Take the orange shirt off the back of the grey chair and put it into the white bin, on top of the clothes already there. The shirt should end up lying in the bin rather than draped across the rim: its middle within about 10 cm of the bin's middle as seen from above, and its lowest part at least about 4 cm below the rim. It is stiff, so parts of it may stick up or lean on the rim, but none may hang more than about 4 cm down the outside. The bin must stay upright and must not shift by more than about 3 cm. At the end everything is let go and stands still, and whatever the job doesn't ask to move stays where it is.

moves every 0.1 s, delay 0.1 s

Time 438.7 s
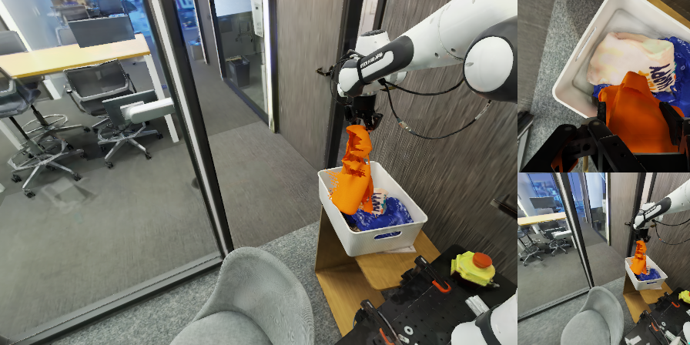C541 R587643456509599506565498424050e599535341

R525545522501499502490
R531536521
R537531518
R538535515
R538538513500499500490
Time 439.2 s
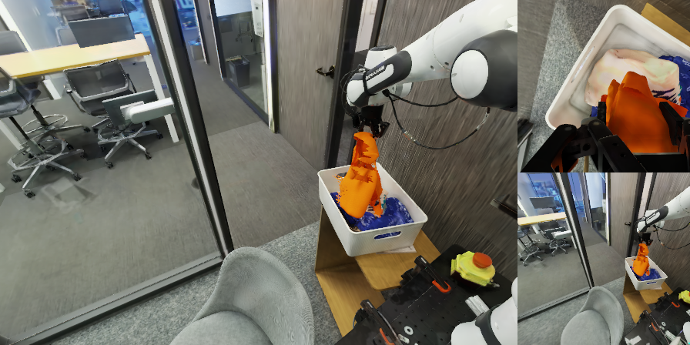C541 R599652462508599507565500424050e602541347

R533543512501499499490
R530548512502499498490
R526552512
R524556511
R522558512498498499490
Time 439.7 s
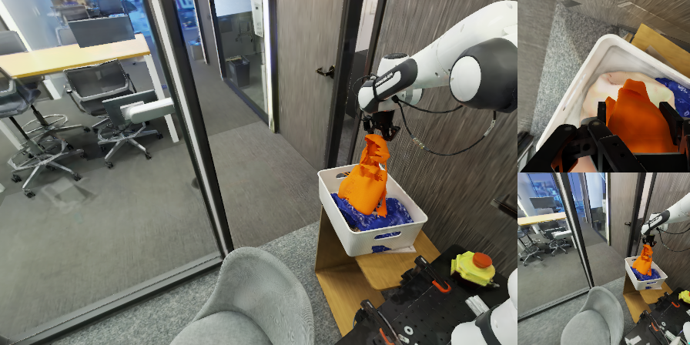C541 R610660466509599510563502423050e605545352

R520559511497498501490
R514557509496497502490
R509556507496497503490
R502550504496497502490
R496543500496498502490
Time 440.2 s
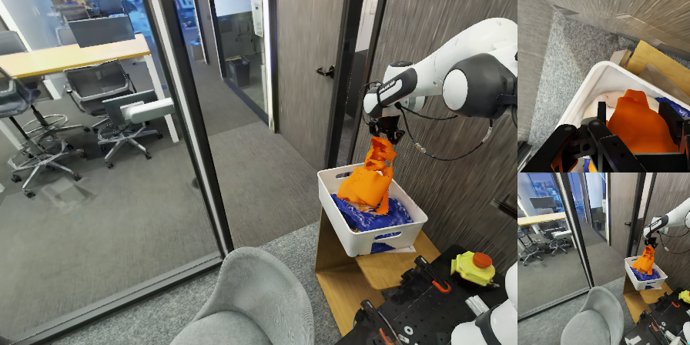C541 R618668471509599509563501423050e608551356

R491536498496498502490
R489529497497498502490
R491525498498499502490
R492522498498499502490
R493522498498499502490
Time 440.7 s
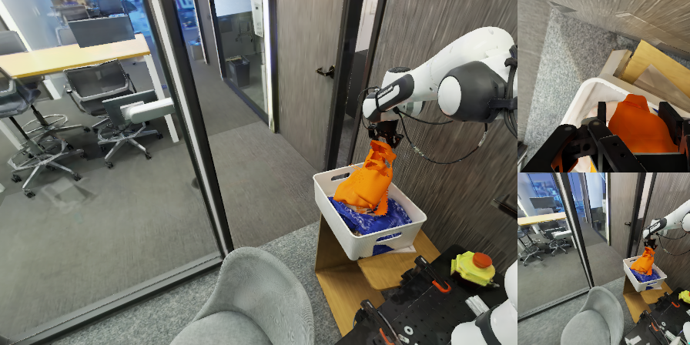C541 R618672471509599508564500423050e608555358

R493522498498499502490
R494521498498499502490
R495518498
R496517498
R496515498
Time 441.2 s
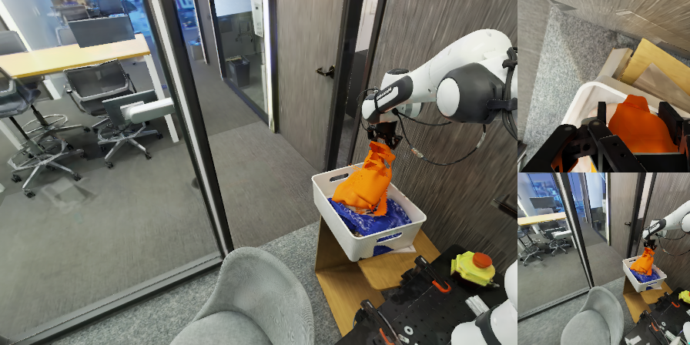C541 R617674471509599507564500423050e608556359

R497514498
R497511498
R497509499
R497508500
R498506500
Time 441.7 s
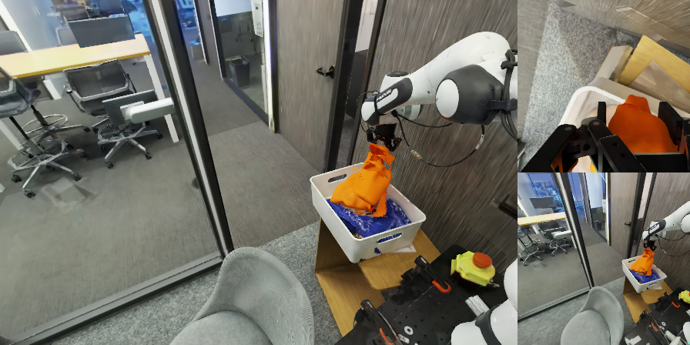C541 R617676470508599506565500424050e609557360

R499504501
R499502501
hold
hold
hold
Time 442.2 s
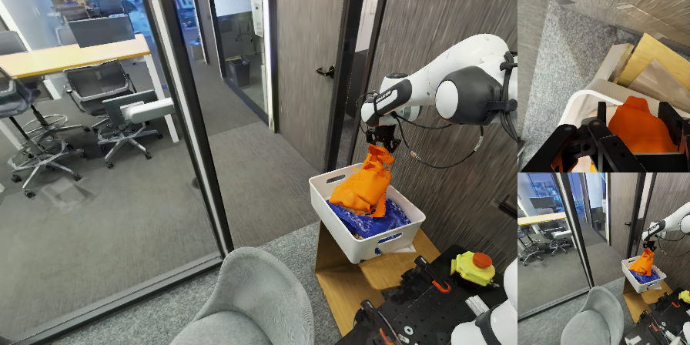C541 R616677470507600506565500424050e609558360

hold
R501499501500500500535
R501499501500500500535
R501498501500500500535
R502496501501500500527
R504491503501500500517
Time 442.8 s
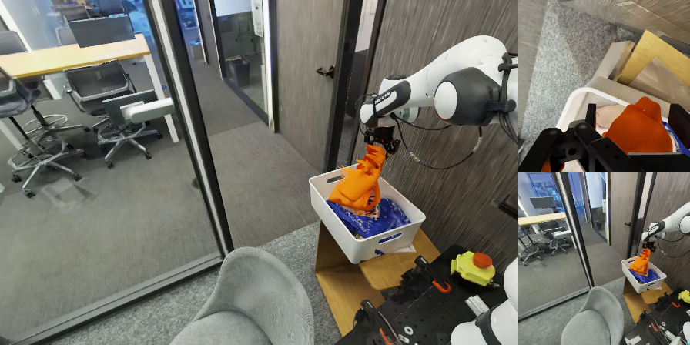C541 R615679469507600505565499424077e609558360

R505488504502500499508
R504479503
R502469502
R497451498
R492434493502502498500
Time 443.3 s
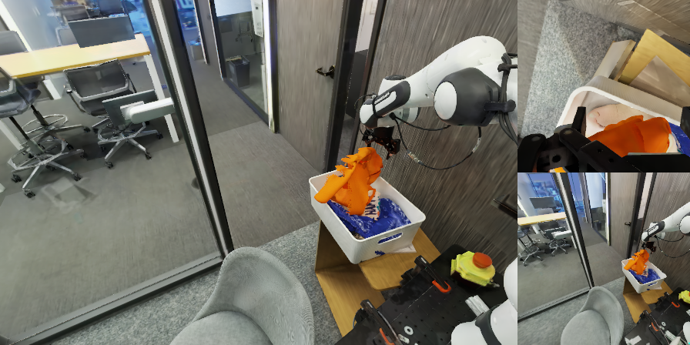C541 R614677470506600506565500424085e608556359

R486422485502503497500
R481416476501504496500
R477418468501505494500
R476421462502506493500
R474427458503507492500
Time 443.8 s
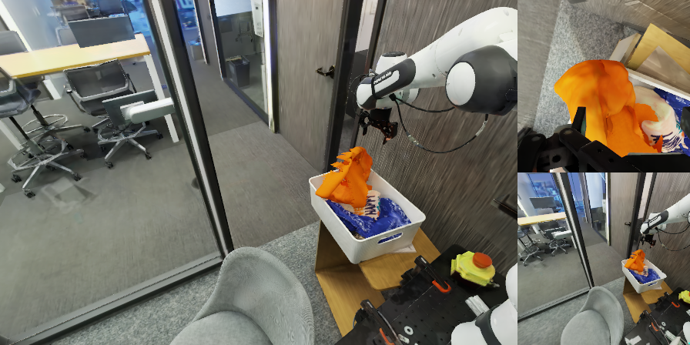C541 R604654468507599509564502423085e605545351

R473432456503507492500
R475440456503508492500
R478446458503508492500
R487457464503507493500
R494466470503506494500
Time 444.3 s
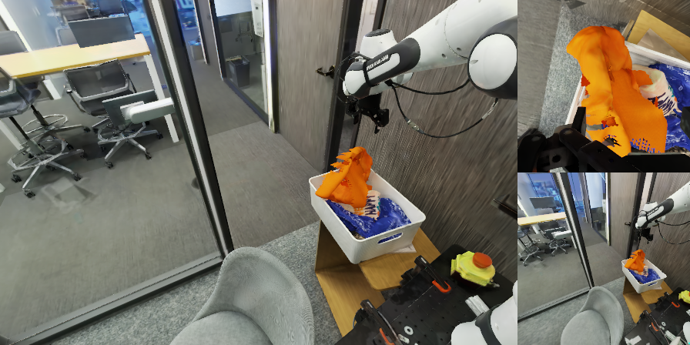C541 R589636457514598512560501420085e601533339

R504476478502505495500
R511483484501504496500
R515486488501504496500
R515487490501504497500
R514487491501503497500
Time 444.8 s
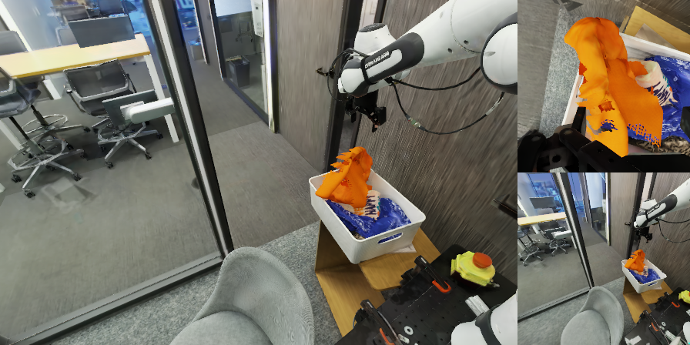C541 R587633454516598512559501419085e600530335

R512486491501503497500
R510487491501502497500
R505490493
R502495495
R500499498
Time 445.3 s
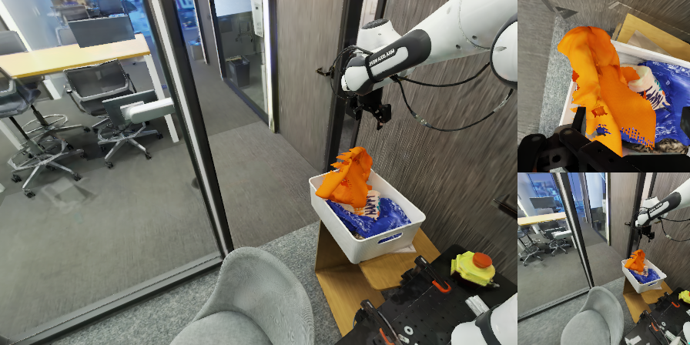C541 R591629452519597513557500418085e601528332

R500502500
R500503502
R500502503
R500502504
R500501504
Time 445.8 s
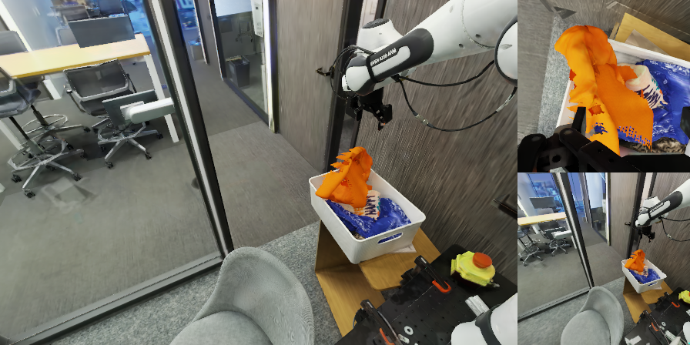C541 R591629451519597512556500417085e601527331

R500501504
R500501504
R499501504
R499501504
R491504503501501499460
R482507503502501499460
R462514501502503497460
R446520500503504496460
R430527499504505494460
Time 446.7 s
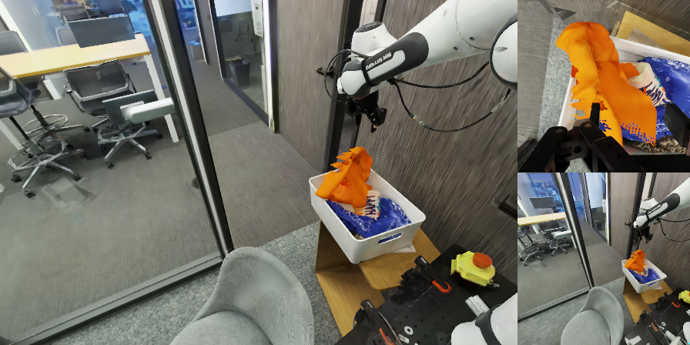C541 R584632450522597513555499416051e597529332

R421533499505505493460
R419538500505506493460
R421540501505506493469
R426544502504507493479
R430546503504507492489
